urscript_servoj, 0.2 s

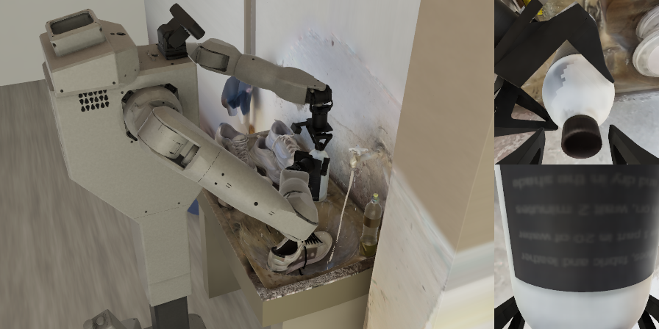R joints -51 -31 89 87 120 -11 26, 653 87 188, 80 57 -18, -58 81 0, 87. L joints 76 34 -89 -82 -25 -48 74, 654 88 247, 4 0 -100, 15 99 1, 53. Torso joints -95. Base. Head 0 52. Camera -288 -1409 1352, 33 76 -56, 92 -40 0
servoj([-0.8828, -0.5336, 1.5531, 1.5153, 2.0987, -0.1900, 0.4460]) # right
rq_move(9) # right
servoj([1.3226, 0.5879, -1.5611, -1.4319, -0.4366, -0.8364, 1.2906]) # left
rq_move(104) # left
set_torso([-0.095])
set_base([0.000, 0.000, 0.0000])
set_head([-0.0003, 0.9012])

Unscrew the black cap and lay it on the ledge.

servoj([-0.8828, -0.5336, 1.5531, 1.5133, 2.0977, -0.1932, 0.4419]) # right
rq_move(48) # right
servoj([1.3230, 0.5879, -1.5681, -1.4270, -0.4487, -0.8360, 1.2811]) # left
rq_move(216) # left
set_base([0.000, 0.000, 0.0003])
